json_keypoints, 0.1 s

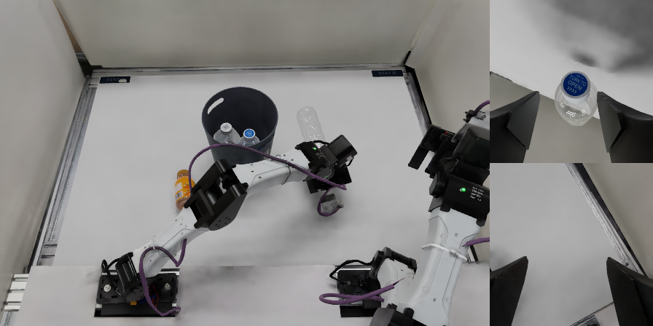R 214 -418 257, 74 -39 -54, -47 -88 -1, 85. L 344 -206 48, 38 -32 -87, -11 92 -39, 66. Camera -198 19 960, 51 1 -86, -1 -100 -2
{"right": {"points": [125.4, -370.2, 322.3, 239.3, -371.3, 257.7, 189.7, -463.8, 257.1]}, "left": {"points": [298.0, -167.6, 152.1, 339.5, -166.8, 31.6, 348.7, -245.4, 64.8]}}

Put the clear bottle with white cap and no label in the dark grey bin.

{"right": {"points": [125.4, -369.9, 322.1, 239.7, -370.8, 257.7, 189.3, -464.3, 257.1]}, "left": {"points": [297.8, -168.9, 133.6, 342.2, -166.9, 14.2, 353.1, -244.8, 47.5]}}
